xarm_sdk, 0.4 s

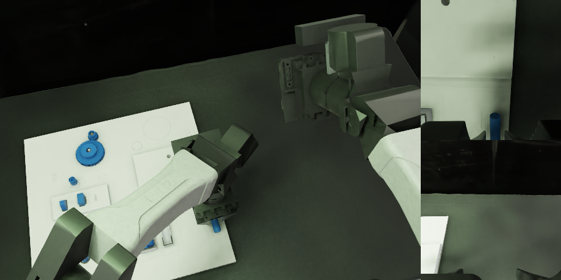R 340 -254 227, 75 0 -66, -1 -100 -1, 74. L 239 -64 27, 17 1 -98, 4 -100 0, 25. Camera -2 -2 819, 46 -11 -88, -25 -97 -1
right.set_servo_cartesian([340.1, -253.6, 227.3, -179.3, -48.5, -1.0])
right.set_gripper_position(850)
left.set_servo_cartesian([239.0, -64.5, 26.7, 179.9, -10.1, 2.5])
left.set_gripper_position(291)

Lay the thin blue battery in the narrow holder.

left.set_servo_cartesian([242.6, -66.8, 58.6, 176.3, -12.5, 3.2])
left.set_gripper_position(4)
